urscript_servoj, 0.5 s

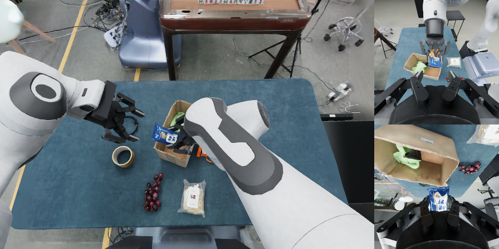R joints 16 -1 5 -137 67 134 16, 465 41 247, 4 72 -70, -100 2 -3, 50. L joints 55 -15 -47 -129 -50 100 77, 469 137 335, -5 -64 -76, -100 8 0, 70. Camera 250 -20 880, 39 1 -92, 3 -100 0
servoj([0.2722, -0.0258, 0.0841, -2.3879, 1.1647, 2.3347, 0.2821]) # right
rq_move(105) # right
servoj([0.9605, -0.2597, -0.8249, -2.2436, -0.8802, 1.7424, 1.3454]) # left
rq_move(45) # left

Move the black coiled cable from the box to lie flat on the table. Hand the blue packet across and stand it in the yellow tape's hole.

servoj([0.2925, -0.0286, 0.1046, -2.4018, 1.2539, 2.3750, 0.2988]) # right
rq_move(46) # left
